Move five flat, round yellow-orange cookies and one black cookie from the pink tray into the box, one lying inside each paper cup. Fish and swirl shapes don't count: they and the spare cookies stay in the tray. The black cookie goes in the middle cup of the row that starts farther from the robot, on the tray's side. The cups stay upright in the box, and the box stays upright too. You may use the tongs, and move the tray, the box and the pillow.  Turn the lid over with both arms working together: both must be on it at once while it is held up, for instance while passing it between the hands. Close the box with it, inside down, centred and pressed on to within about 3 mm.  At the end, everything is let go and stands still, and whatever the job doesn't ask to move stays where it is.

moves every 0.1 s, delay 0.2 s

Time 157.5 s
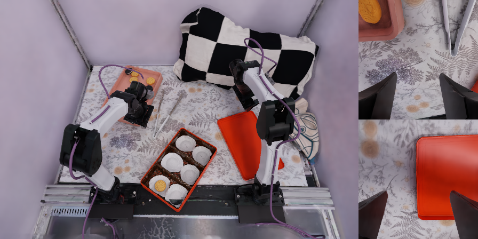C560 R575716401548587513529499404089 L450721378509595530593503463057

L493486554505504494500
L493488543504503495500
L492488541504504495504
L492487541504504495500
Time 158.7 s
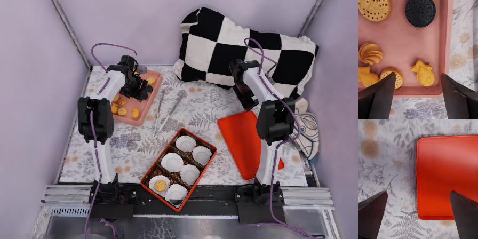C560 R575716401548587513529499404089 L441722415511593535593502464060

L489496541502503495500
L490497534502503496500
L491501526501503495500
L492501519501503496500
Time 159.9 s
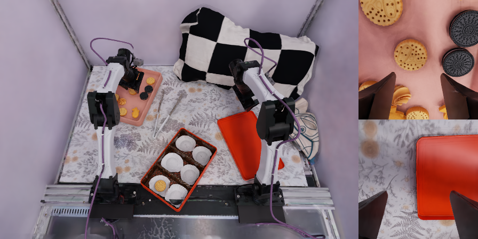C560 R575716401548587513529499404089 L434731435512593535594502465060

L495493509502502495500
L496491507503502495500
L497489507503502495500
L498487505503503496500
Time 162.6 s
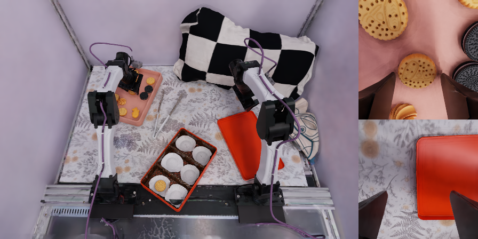C560 R575716401548587513529499404089 L432738437516592536593498463060

L500499503
L500499502
L500499502501500500475
L500499501500500500475
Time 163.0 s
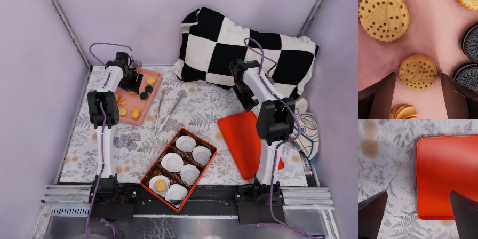C560 R575716401548587513529499404089 L432738438516592537593498463060

L500499499500500500481
L501500498499500500488
L501500498499500500489
L501499498499500500489
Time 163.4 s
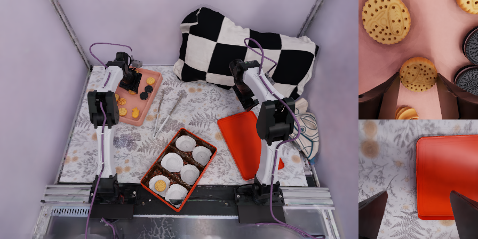C560 R575716401548587513529499404089 L432738439516591538593499463048

L501492498
L501485498
L500472498
L500458501
L504442499503500500490
L508438491503500500490
L517463473498500500490
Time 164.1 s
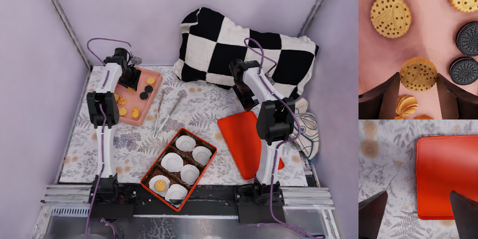C560 R575716401548587513529499404089 L433729439516590540593500463048

L523473463496500500490
L532476460497500500490
L528478476
L527485481504499501490
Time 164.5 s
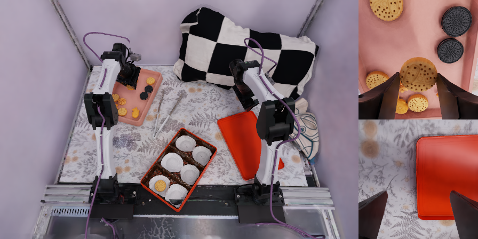C560 R575716401548587513529499404089 L435721431517592535593498462048

L524493480504497501490
L525497472503497502490
L522490483505497502490
L524486486508497501490
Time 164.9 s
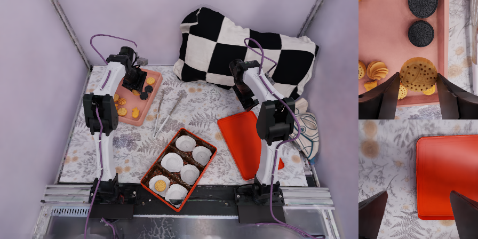C560 R575716401548587513529499404089 L444719421518593532592496461048

L524488485508497501490
L526493475505496501490
L522492483505497501490
L524491484506497501490
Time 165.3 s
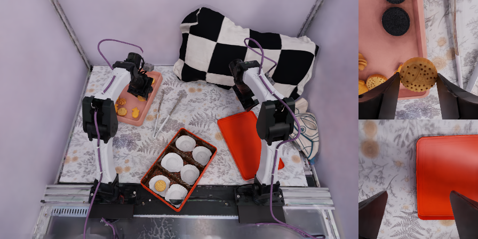C560 R575716401548587513529499404089 L452719412518593532592496460048

L523493482506496501490
L525496474504496502490
L522493481504497501490
L523492482505497501490
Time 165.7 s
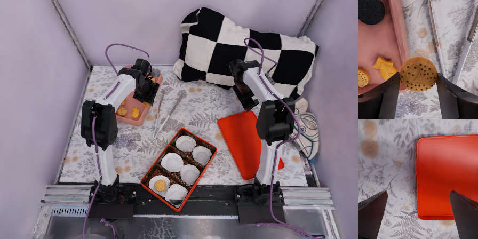C560 R575716401548587513529499404089 L460719403518593533591497460048

L522494481505496501490
L525497473504495501490
L522496479504496501490
L523495480505496501490
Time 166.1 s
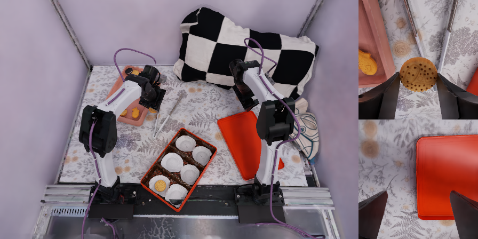C560 R575716401548587513529499404089 L467718395518593533591497459048

L522495481505495501490
L525497475504495501490
L522496480504496501490
L522496480504496500490
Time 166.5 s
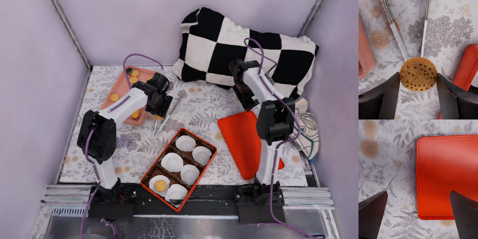C560 R575716401548587513529499404089 L475718386518593533591497459048

L521497480505495501490
L524498474504495501490
L521497479504496501490
L521496479504495500490
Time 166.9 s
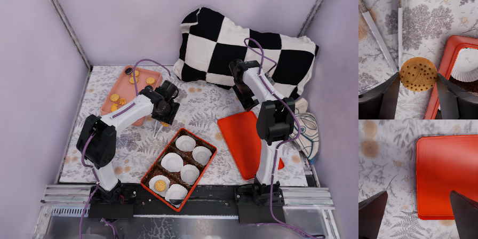C560 R575716401548587513529499404089 L483719377518593533591497458048

L520497479504494501490
L522499475504494501490
L520498479504495501490
L515499481504495501490
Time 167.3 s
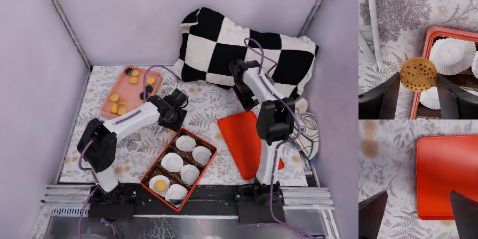C560 R575716401548587513529499404089 L491719368518592533591497458048

L510498487504494502490
L509498488504494502490
L509498489504495502490
L505498493503495502490
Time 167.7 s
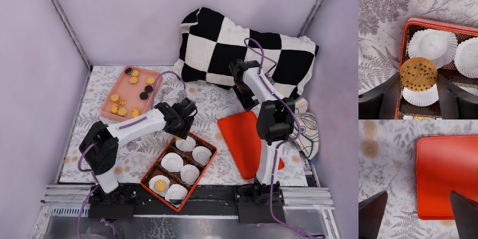C560 R575716401548587513529499404089 L498719361519592534591497458048

L502498496503495502490
L501498497503496503490
L502498497503497503490
L503498496503497503490
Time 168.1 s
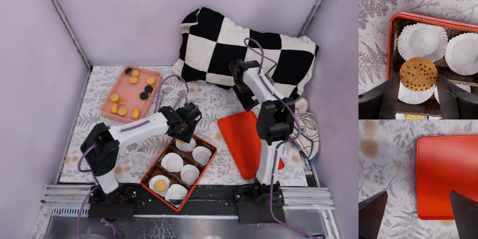C560 R575716401548587513529499404089 L501719357519592534591497459048

L503498499504497502490
L503497500504497502490
L503497501504497502490
L502497502504497502490
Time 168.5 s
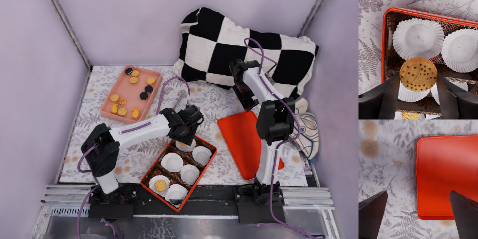C560 R575716401548587513529499404089 L502719354518592534591497459048

L501497503504497502490
L500497504504497502490
L499497505504497502490
L499497505504497502490
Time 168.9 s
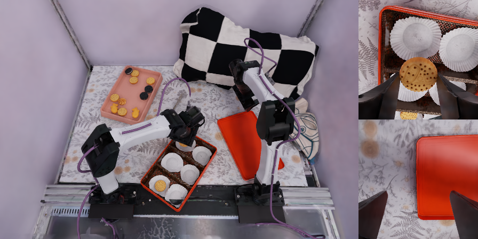C560 R575716401548587513529499404089 L503719354518592534591497459048

L499498505503497502490
L500498504503498502490
L501498504
L502498503
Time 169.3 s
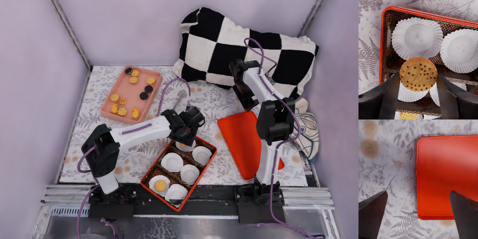C560 R575716401548587513529499404089 L502719354516592536592499461048

L503498503
L502500502
L501502500
L500503499
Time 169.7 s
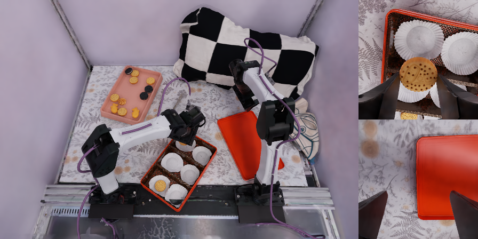C560 R575716401548587513529499404089 L502718355516591538592500461048

L500502499
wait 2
L504513506
L508526514
L509528515
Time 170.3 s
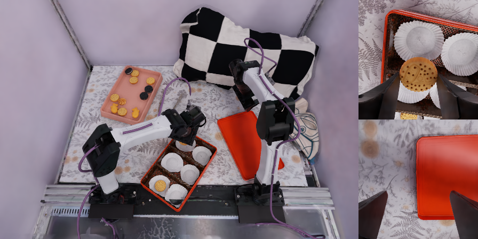C560 R575716401548587513529499404089 L502719355515591538592500461048

L507533513
L503532509
L500534507
L497537505
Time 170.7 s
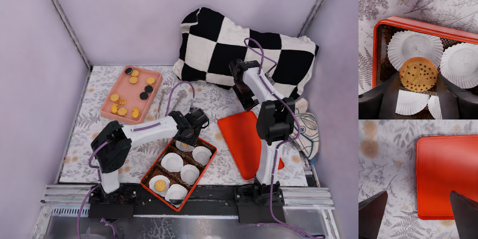C560 R575716401548587513529499404089 L505726357514592537592501461048

L497532505
L498526505
L498519505
L497516504
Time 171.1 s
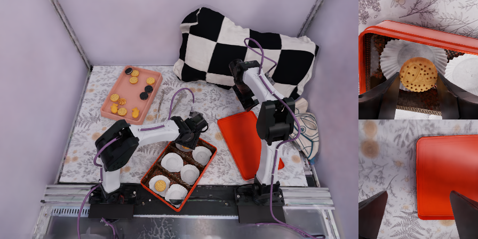C560 R575716401548587513529499404089 L505736357514592537592501461048

L495513503
L494512502
L494510502
L493509501
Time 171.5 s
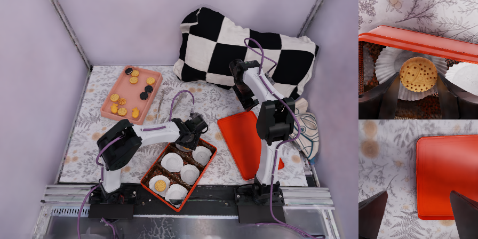C560 R575716401548587513529499404089 L506738358516591538592500461048

L492509501
L492508500
L492508500499500501514
L493507500499500501510
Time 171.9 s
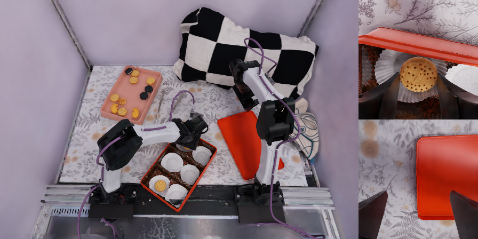C560 R575716401548587513529499404089 L507739358516591539592500461048

L496504501499500500508
hold
hold
hold
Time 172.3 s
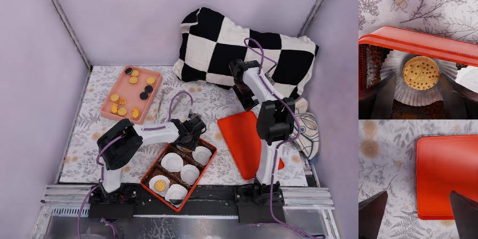C560 R575716401548587513529499404089 L505740359515591538592500462057

L500493498
L500486498
L500464499
L500442500
